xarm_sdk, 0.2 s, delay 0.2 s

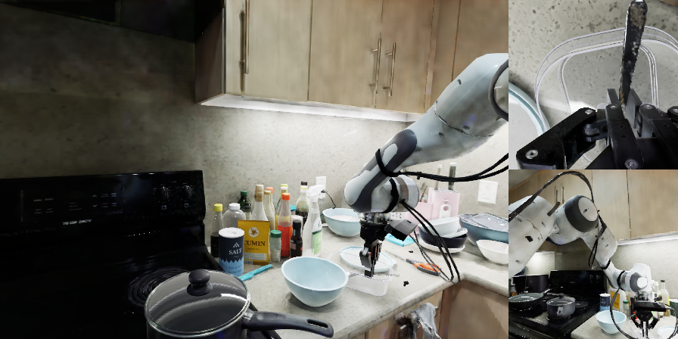R 642 -171 46, 0 1 -100, -33 94 1, 13. Camera 158 498 451, 88 -46 -12, -47 -88 2
arm.set_servo_cartesian([641.7, -171.3, 46.3, 179.7, 0.1, -160.6])
arm.set_gripper_position(128)

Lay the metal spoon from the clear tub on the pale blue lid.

arm.set_servo_cartesian([646.3, -170.1, 76.6, 180.3, 1.5, -160.6])
arm.set_gripper_position(1)
